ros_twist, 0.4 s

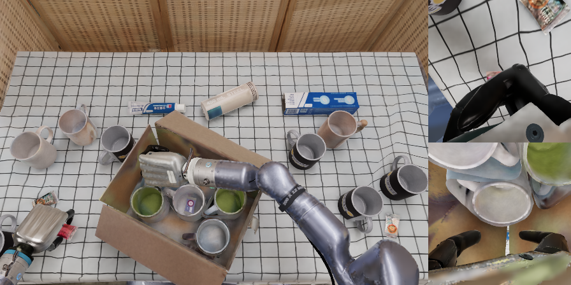R 454 111 145, 49 8 -87, -21 98 -3, 45, tips -1 92 122, -12 130 143, -22 76 95, -35 84 77, -53 81 72. L 291 374 39, -5 -7 -100, 95 -30 -3, 33, tips -5 92 117, 11 125 139, 20 79 90, 36 82 80, 49 81 62. Camera 220 -11 864, 37 0 -93, 2 -100 1

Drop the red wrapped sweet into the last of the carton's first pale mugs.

right_twist: {linear: {x: -0.014, y: -0.046, z: 0.079}, angular: {x: -0.02, y: 0.08, z: -0.30}}
right_gripper: {position: 0.056}
right_thumb: {thumb_x: -0.001, thumb_y: -0.002, thumb_z: 0.003}
right_index: {index_x: 0.000, index_y: 0.003, index_z: 0.000}
right_middle: {middle_x: 0.000, middle_y: 0.000, middle_z: 0.000}
right_ring: {ring_x: 0.000, ring_y: 0.000, ring_z: 0.000}
right_little: {little_x: 0.000, little_y: 0.000, little_z: 0.000}
left_twist: {linear: {x: 0.000, y: -0.004, z: 0.049}, angular: {x: 0.00, y: 0.00, z: -0.01}}
left_gripper: {position: 0.028}
left_thumb: {thumb_x: 0.000, thumb_y: 0.000, thumb_z: 0.000}
left_index: {index_x: 0.000, index_y: 0.000, index_z: 0.000}
left_middle: {middle_x: 0.000, middle_y: 0.000, middle_z: 0.000}
left_ring: {ring_x: 0.000, ring_y: 0.000, ring_z: 0.000}
left_little: {little_x: 0.000, little_y: 0.000, little_z: 0.000}
